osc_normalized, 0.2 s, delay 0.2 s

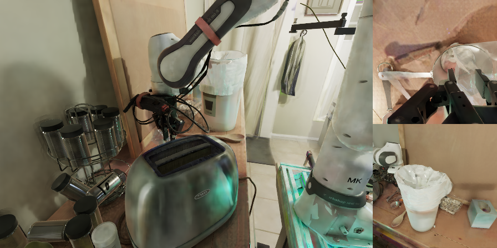R 512 -51 65, -2 1 -100, 93 -36 -2, 31. Camera 261 494 407, 29 -86 -43, -95 -31 -2

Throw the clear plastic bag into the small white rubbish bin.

[-0.003, 0.001, 0.011, 0.000, 0.000, 0.000, 1.00]
